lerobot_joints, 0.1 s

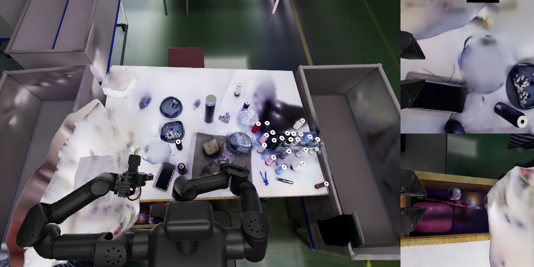R joints -54 -10 82 -121 -111 74 -56, 126 141 264, -6 40 -91, 100 2 -6, 17. L joints -110 90 -108 -145 151 40 71, 307 229 380, 30 -5 -95, -18 -98 0, 31. Camera 64 -36 1487, 39 -2 -92, -4 -100 1
{"right_j1.pos": -53.9, "right_j2.pos": -10.3, "right_j3.pos": 82.3, "right_j4.pos": -120.6, "right_j5.pos": -111.3, "right_j6.pos": 74.1, "right_j7.pos": -56.1, "right_grip.pos": 16, "left_j1.pos": -110.4, "left_j2.pos": 89.8, "left_j3.pos": -108.4, "left_j4.pos": -145.1, "left_j5.pos": 151.1, "left_j6.pos": 40.5, "left_j7.pos": 71.1, "left_grip.pos": 29}

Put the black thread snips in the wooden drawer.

{"right_j1.pos": -59.2, "right_j2.pos": -13.2, "right_j3.pos": 80.5, "right_j4.pos": -120.9, "right_j5.pos": -121.2, "right_j6.pos": 75.1, "right_j7.pos": -57.8, "right_grip.pos": 17, "left_j1.pos": -110.4, "left_j2.pos": 89.8, "left_j3.pos": -108.4, "left_j4.pos": -145.1, "left_j5.pos": 151.1, "left_j6.pos": 40.5, "left_j7.pos": 71.1, "left_grip.pos": 29}
